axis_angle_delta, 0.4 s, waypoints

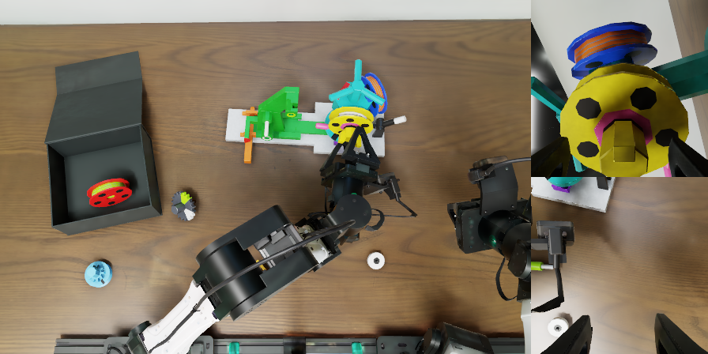R 234 -271 211, 56 12 -82, 19 -98 -1, 38. L 390 -110 137, 99 -14 0, 5 35 -94, 58. Camera 42 40 915, 33 2 -94, 0 -100 -2

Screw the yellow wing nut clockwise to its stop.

right position: 0.0 0.1 -0.1; rotation: -0.29 0.20 -0.94 0.2; gripper: 3.8
left position: 0.4 0.4 0.1; rotation: -0.20 -0.07 0.98 0.8; gripper: 5.8
